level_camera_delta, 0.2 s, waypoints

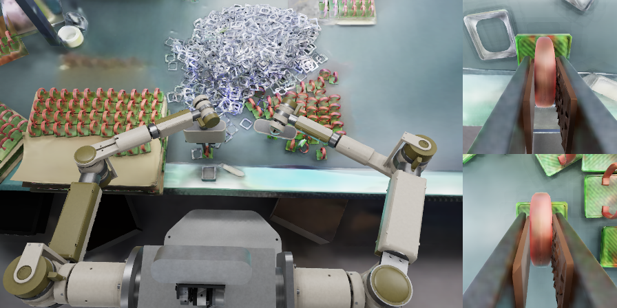R 170 1238 514, 9 94 33, 97 0 -25, 11. L -94 1239 440, 1 98 -18, 100 -1 0, 11. Camera 1313, 0 95 32, 100 0 0

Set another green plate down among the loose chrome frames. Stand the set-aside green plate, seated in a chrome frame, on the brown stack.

R455497464500469500489 L462497501501489500489
